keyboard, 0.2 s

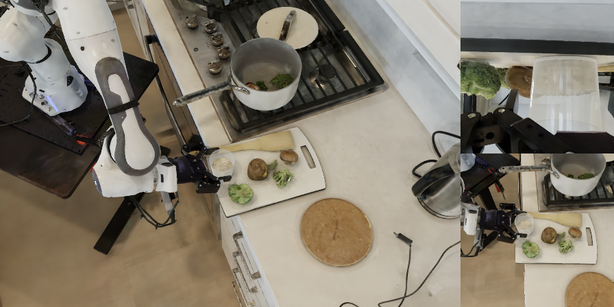R -16 1036 581, 88 34 34, -36 0 93, 87. Camera 1083, 0 86 51, 100 0 0

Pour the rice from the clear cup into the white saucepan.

> x23
